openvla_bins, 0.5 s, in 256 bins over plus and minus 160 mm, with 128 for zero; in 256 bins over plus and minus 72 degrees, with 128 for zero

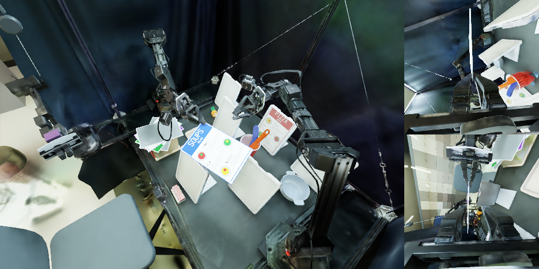R 123 -74 644, -88 47 -4, 12 32 94, 35. L 6 -42 634, 63 67 -39, 13 40 91, 1. Camera 772, 0 -64 -77

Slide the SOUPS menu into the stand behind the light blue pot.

111 142 118 119 124 115 150 128 128 128 128 128 128 0
